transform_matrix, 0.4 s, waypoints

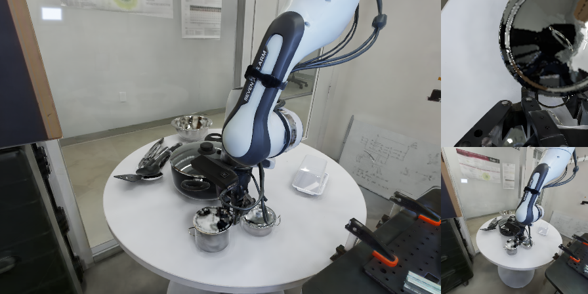R 443 234 50, -5 13 -99, 100 7 -4, 31. Camera 37 552 518, 74 -51 -45, -56 -83 3
matrix: -0.063 0.997 -0.047 0.443 0.989 0.069 0.129 0.234 0.131 -0.038 -0.991 0.050; gripper: 0.031

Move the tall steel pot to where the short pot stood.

matrix: -0.055 0.998 -0.025 0.449 0.990 0.057 0.125 0.235 0.126 -0.018 -0.992 0.047; gripper: 0.006
